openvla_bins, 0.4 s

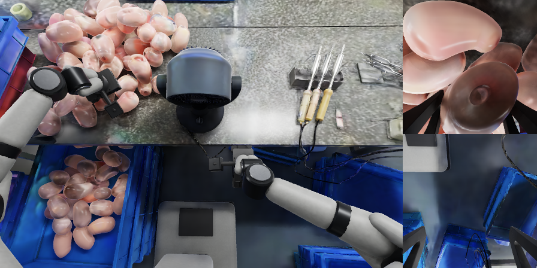R 135 123 690, 2 31 95, 1 -95 31, 89. L -332 -153 683, -20 -2 98, -85 51 -16, 57. Camera 705, -2 -33 -94

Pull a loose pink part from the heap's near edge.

128 128 128 128 128 128 253 128 128 128 127 128 129 119
